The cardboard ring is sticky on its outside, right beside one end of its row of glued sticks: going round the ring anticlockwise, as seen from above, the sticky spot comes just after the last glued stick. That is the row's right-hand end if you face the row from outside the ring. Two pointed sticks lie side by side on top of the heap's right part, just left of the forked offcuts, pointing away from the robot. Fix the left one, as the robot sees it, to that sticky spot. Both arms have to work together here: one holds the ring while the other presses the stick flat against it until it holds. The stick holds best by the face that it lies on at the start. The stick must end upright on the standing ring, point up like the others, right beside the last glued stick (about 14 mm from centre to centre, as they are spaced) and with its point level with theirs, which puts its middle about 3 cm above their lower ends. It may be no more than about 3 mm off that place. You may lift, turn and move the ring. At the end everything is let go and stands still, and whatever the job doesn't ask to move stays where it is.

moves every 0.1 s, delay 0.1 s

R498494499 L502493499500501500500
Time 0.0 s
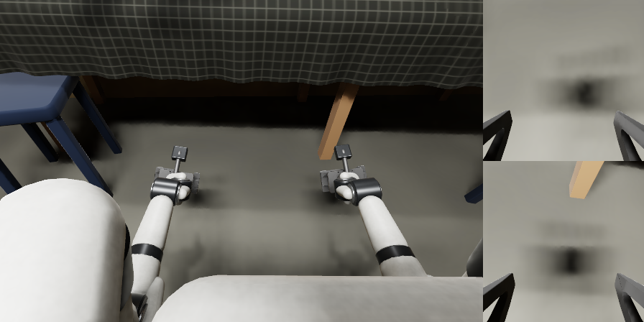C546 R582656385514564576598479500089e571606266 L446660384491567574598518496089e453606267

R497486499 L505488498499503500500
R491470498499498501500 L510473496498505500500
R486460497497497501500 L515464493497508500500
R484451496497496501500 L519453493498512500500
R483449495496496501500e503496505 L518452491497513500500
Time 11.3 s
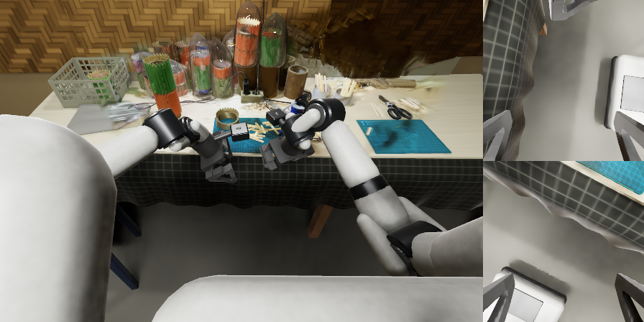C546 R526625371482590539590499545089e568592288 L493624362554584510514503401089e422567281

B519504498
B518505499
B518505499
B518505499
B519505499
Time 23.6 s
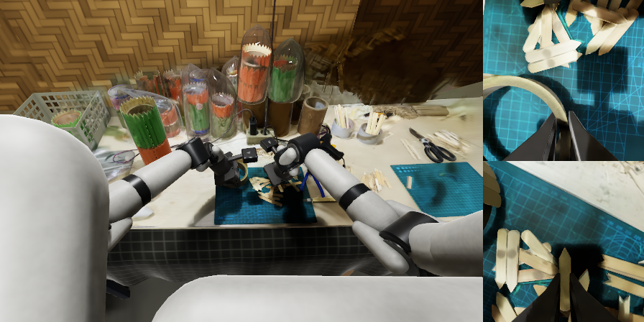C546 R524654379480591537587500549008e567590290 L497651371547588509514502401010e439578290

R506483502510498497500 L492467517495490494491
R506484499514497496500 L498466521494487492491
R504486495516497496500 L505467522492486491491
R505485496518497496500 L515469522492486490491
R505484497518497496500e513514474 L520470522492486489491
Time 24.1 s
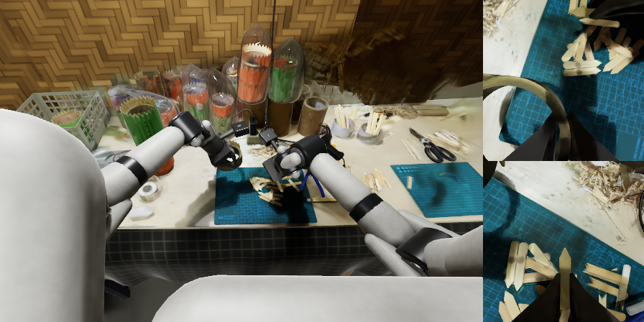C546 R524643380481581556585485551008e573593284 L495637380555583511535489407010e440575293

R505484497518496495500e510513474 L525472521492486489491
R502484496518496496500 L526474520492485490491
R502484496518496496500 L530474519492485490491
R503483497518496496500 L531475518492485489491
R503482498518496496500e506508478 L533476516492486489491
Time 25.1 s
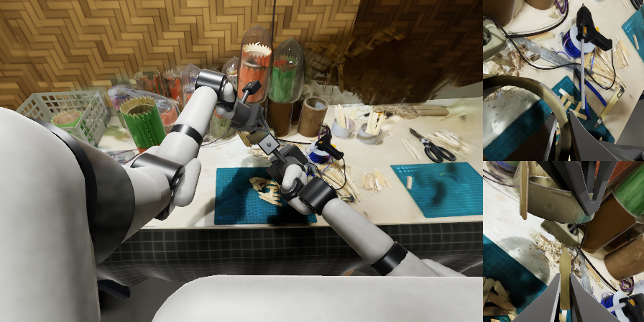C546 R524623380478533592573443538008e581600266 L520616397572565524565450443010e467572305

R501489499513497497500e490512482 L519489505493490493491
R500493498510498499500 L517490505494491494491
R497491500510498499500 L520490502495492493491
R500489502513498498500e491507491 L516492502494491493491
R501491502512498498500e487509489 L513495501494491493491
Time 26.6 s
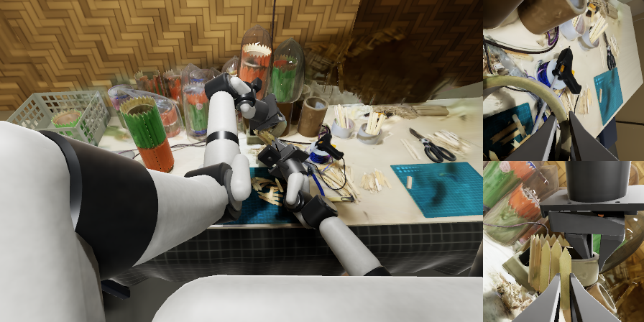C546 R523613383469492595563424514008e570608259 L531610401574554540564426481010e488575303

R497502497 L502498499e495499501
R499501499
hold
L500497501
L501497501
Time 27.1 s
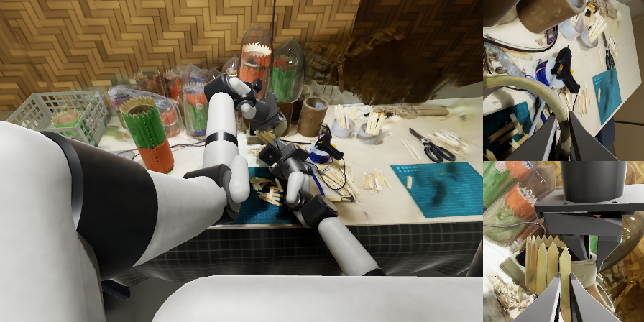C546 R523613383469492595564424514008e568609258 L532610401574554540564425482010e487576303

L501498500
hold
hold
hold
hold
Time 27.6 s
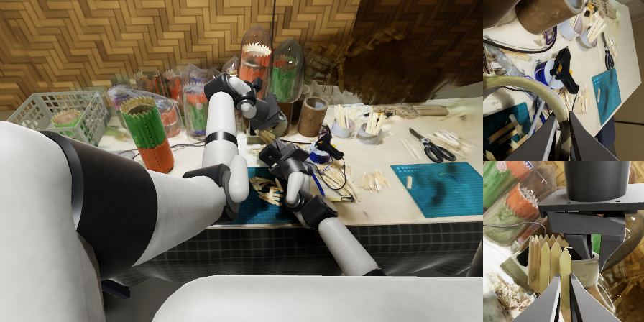C546 R523614383469492595564424514008e568609258 L532610401574553540564425482010e487576303

hold
R501497502499499503500
R501496504498497505500
R501496504497496506500
R503495505497497505500e492502499
R502496504e492502498
R501497502
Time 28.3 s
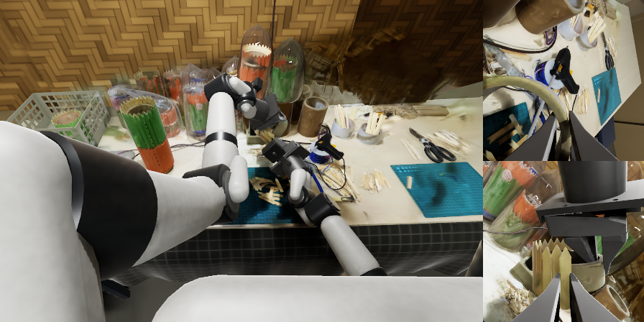C546 R523613384465494593568430521008e568609258 L532610401574553540564425482010e487576303

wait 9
R501499499
R501498498501500500500
R501499498
R501499499
R502498500
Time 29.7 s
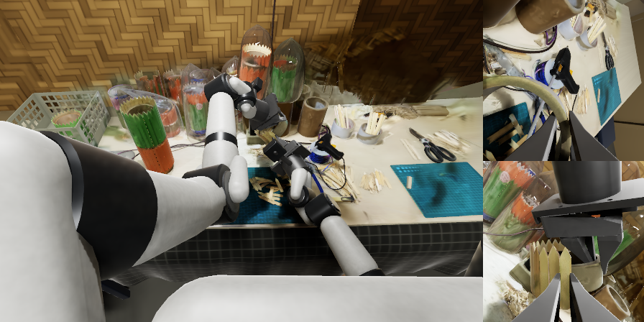C546 R523613384464493593569431521008e566610257 L532610401574553540564425482010e487576303

R502498499e496501498
R501498499e496501498
hold
hold
hold
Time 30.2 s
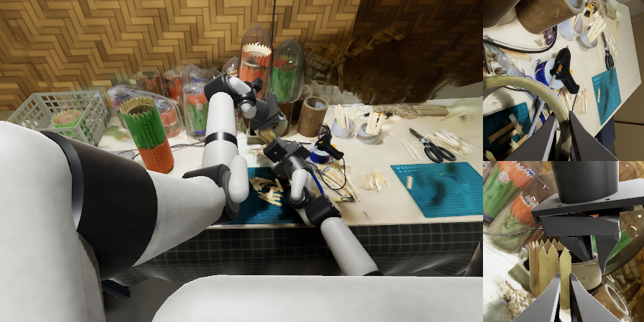C546 R523613383465493593569431521008e566610256 L532610401574553540564425482010e487576303

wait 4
R501498502
R502498504501499500500
R501498505
R501500507
R499498505500500500492
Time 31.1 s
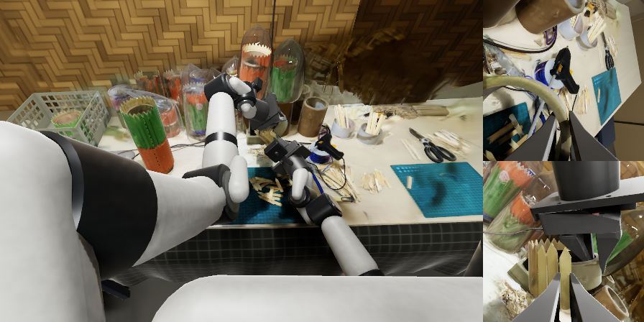C546 R524613384464493593569430521008e565610257 L532610401574553540564425482010e487576303

R500497504501500500492e493500501
R500497504500501500493e492501501
R499499505500501501493
R499501506500500501493
R499501507
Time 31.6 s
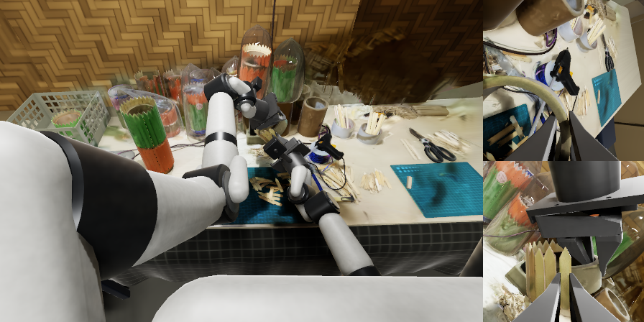C546 R523613386464492593569431521008e563610259 L531610401574553541564425481010e487576303

R500498508 L501498499
R500498508 L501498500
R500498506
R501498504
R502498503 L501499499
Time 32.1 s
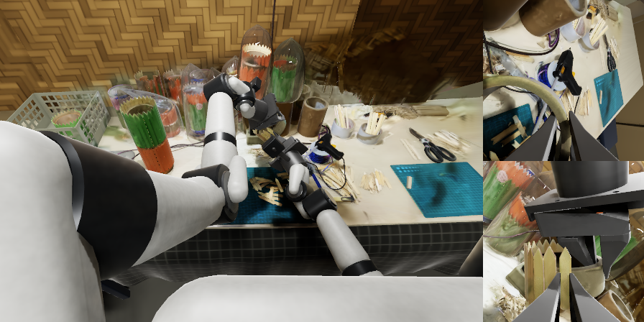C546 R522614389463492593569431522008e562610261 L531610401574554541565426482010e487576303

R502498502 L502500498
R502498502 L502499498
R502498502 L501499499
R502498502 L502499499
R502498502 L501499499
R501498502 L501499499
R501498502 L501499499
R502498502 L501499499
R502498501 L501499499
R501498501 L501499499
R502498500500501500514 L501499499
R502498499500501500507
R502498497500501500505
R501500494
R502499488
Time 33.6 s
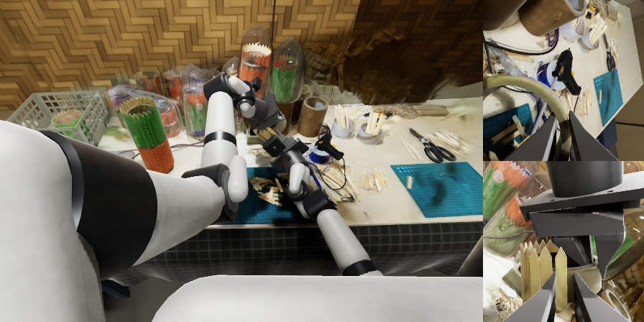C546 R523613389464491593570431520015e563610260 L531610401574554541564426482010e486576303

R503497483
R513494477500499500509 L496502500501501502491
R522495473499499499509 L495503497502502504491
R521501478498500499506 L495502497502502504491
R522502484e510500479 L493505491503505506491e484510496
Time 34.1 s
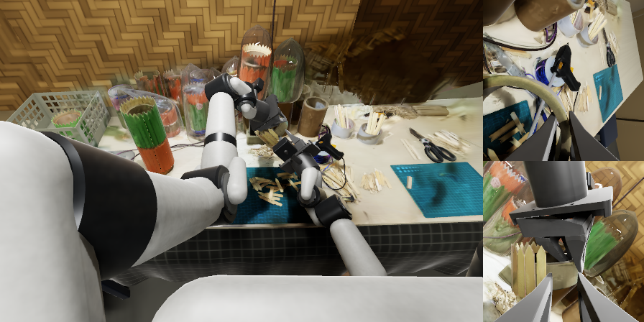C546 R529608381464489593569430519022e567611252 L532610400574555538565426480010e485577303

R528498487 L491509485505508510491e478514493
R527496490 L487511487504506509491
R515499492 L483516483504506510491
R510500494 L484517475505509512491
R509499495 L489513478503507509491
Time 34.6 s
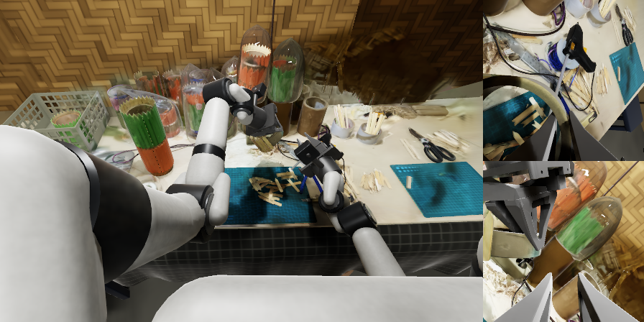C546 R541607377465491593569431519022e571611246 L529615392570563534571439466010e477583299

R504500496 L485516479503506508491
R497501496 L486516475505509510491
R497502497 L489514477504508509491
R497502497 L486516478503507509491
R497502497 L486517475505509511491e466503488
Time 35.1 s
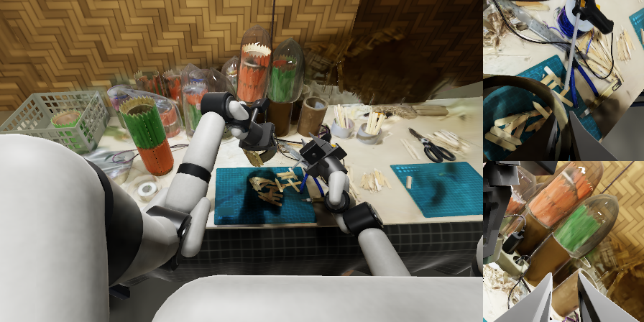C546 R543606377465491593569430519022e573611246 L523622381564571529574453452010e467590293

R497502497 L489515478504508509491e470500490
R498501497 L483516481505506510491
L482515481507507511491
L489514480505507509491
L487518479504507510491
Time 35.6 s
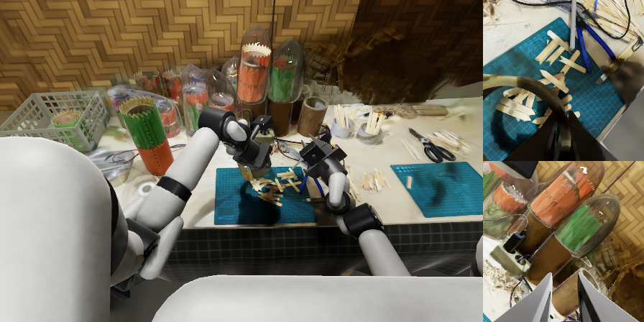C546 R543607376465492593569430520022e573611245 L519630368556579525572468439010e454591287

L485518479506509511491e472491491
L490514482505508509491e476490494
L485515484506507510491
L486515483508509511491
L491513485505507509491
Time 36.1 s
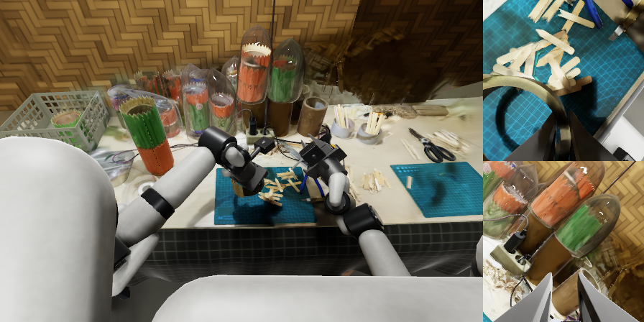C546 R543607376465492593569430520022e573611245 L513640357546586523566484427010e444590283

L489514488504505507491
L490512492505505506491
L493512489503505506491
L495510493502502503491
L496508497503501501491
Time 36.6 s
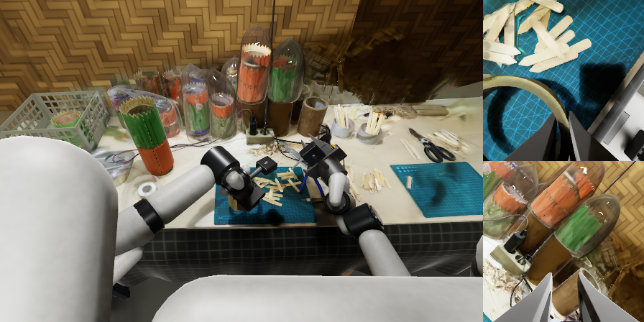C546 R543607376465492593569430520022e573611245 L510648350539589523560494420010e439588280

L496509496
L497507496
L498505498
L498505500
L499506499
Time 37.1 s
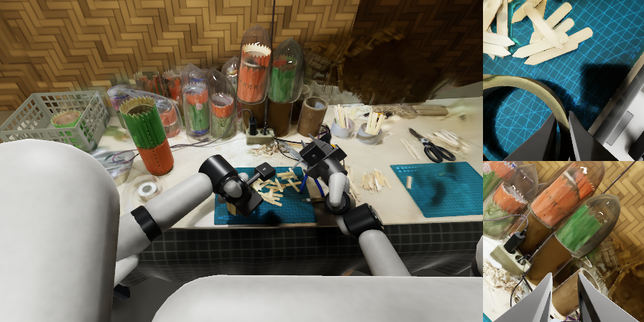C546 R543607376465492593569430520022e573611245 L509652348539589524560495420010e438588278

L498506499
L498504500
L499504501
L499503500
L499503499
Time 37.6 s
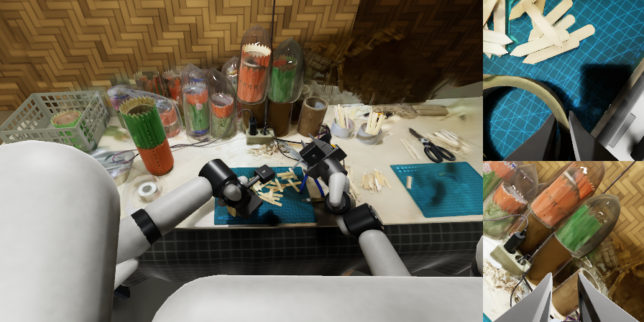C546 R543607376465492593569430520022e573611245 L509653349539589525560496420010e438589278

L499503498
L499502498
L499502499
L499502499
L499502499
L499502499
L499502498
L499502498
L499502498
L499501498
L499501498
L499501498500500501519
L499501499500500501519
L499501499500500501516
L499497502
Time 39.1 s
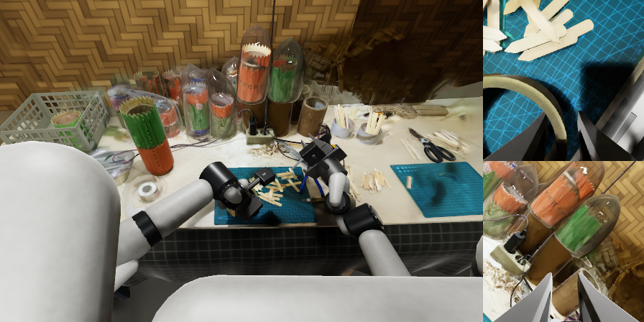C546 R543607376465492593569430520022e573611245 L509655348538589524560496420026e438589277

L500496503
L500496503
L500497502
L496484499
L492471496
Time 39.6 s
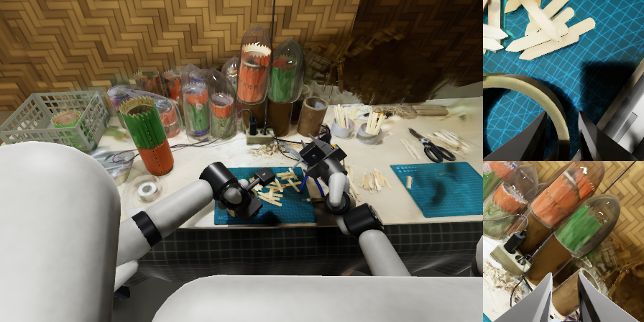C546 R543607376465492593569430520022e573611245 L508654347538589525560497420027e437589277

L481463489
L470464485
L473480485
L484497487
L492501491
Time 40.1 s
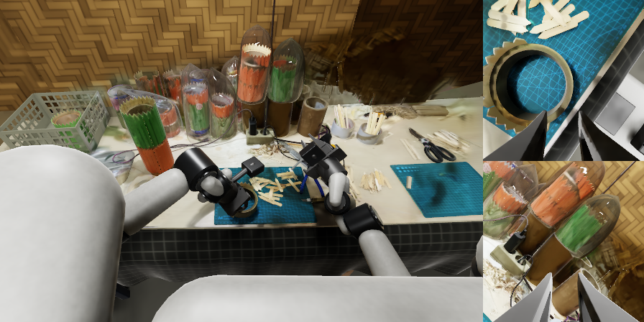C546 R543607376465492593569430520022e573611245 L499641342537589526559498420027e427583273

L495497495
L493496497
L494497496e492490498
L494498496e492489499
L497497498
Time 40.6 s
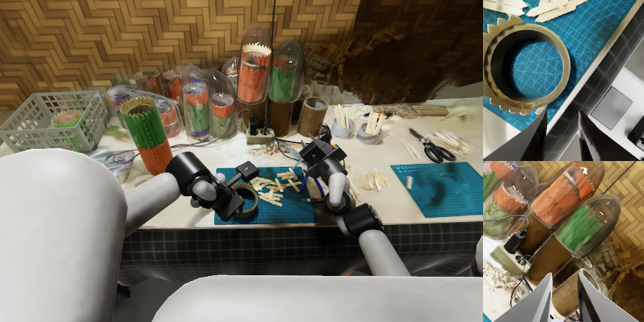C546 R543607376465492593569430520022e573611245 L496641339537589525560497420027e424582270

L500498499
L503498500
L503498500
L503498500
L503497499
L502498499
L502498500
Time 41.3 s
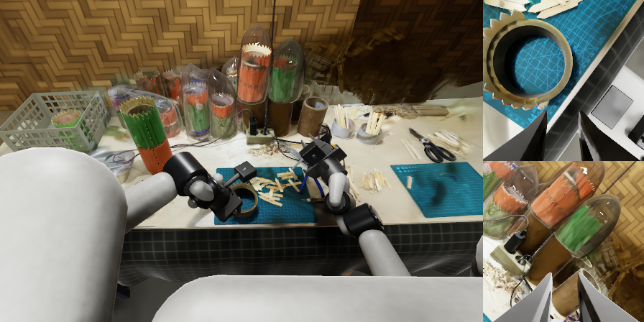C546 R543607376465492593569430520022e573611245 L495641339537590525560498420027e423580270

L501499500
hold
hold
hold
hold
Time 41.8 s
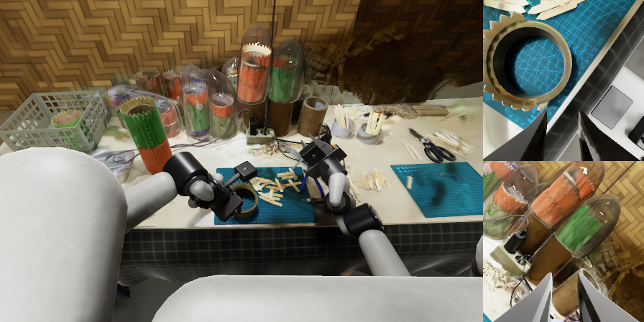C546 R543607376465492593569430520022e573611245 L495640339537589525560498420027e423580270

hold
hold
hold
hold
hold
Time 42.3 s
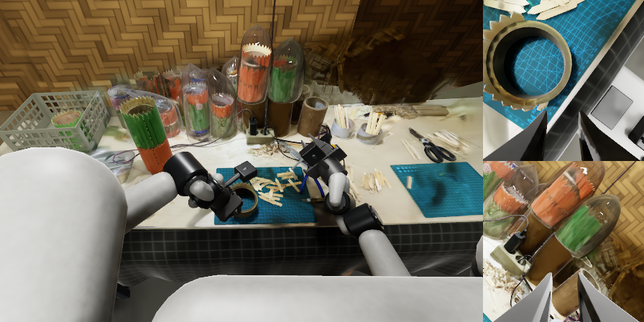C546 R543607376465492593569430520022e573611245 L495640339537589525560498420027e423580270

hold
hold
hold
hold
hold
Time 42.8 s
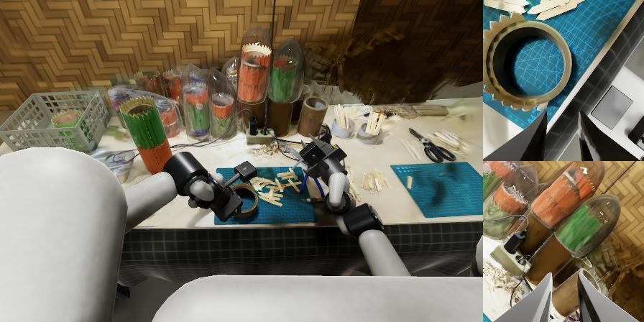C546 R543607376465492593569430520022e573611245 L495640339537589525560498420027e423580270

done
